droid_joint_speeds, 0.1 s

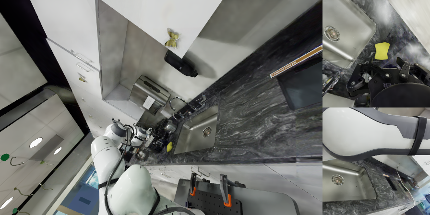R joints 44 43 8 -85 -11 134 18, 480 579 117, 11 8 -99, -61 79 0, 88. Camera 42 -514 477, 60 79 -13, 36 -41 -84

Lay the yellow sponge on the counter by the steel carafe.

done
